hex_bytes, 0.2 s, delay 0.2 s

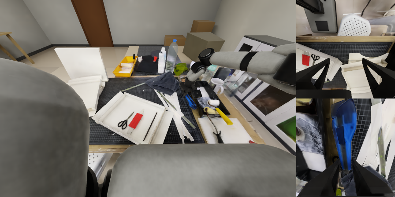R 257 425 447, 13 99 1, -98 13 -12, 32. L -347 333 160, 0 100 1, -100 0 -1, 89. Base. Camera 488, 0 71 70, 100 0 0

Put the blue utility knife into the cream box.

8C89707EB7FE83F8B9FFF800800800800800800026800800800
